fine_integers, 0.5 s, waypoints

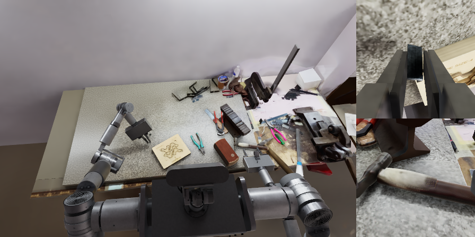R 360 -416 85, 91 1 -41, 2 -100 2, 80. L 496 234 43, -37 -42 -83, 30 -90 31, 10. Camera -95 45 1246, 53 -2 -85, -7 -100 -2
36016,-41644,8499,26255,425,17085,8000,49568,23403,4318,26667,3269,-6081,1042

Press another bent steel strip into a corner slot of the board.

36152,-41667,8693,26257,426,17083,8000,49148,24835,3959,26195,5697,-7571,12
